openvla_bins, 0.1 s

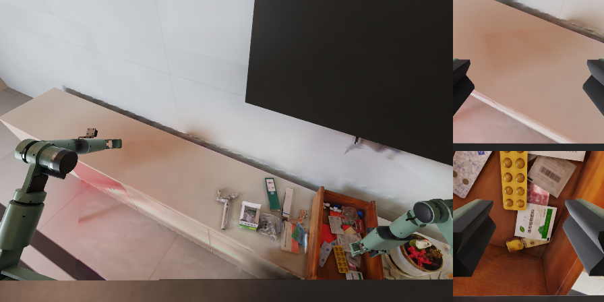R 500 375 792, -1 67 75, 100 2 -1, 50. L -450 -31 825, 1 -9 100, 100 -1 -1, 75. Base. Camera 1000, 1 -66 -75

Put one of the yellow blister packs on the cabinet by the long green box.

125 137 145 128 128 128 176 128 128 128 128 128 128 255 128 128 128
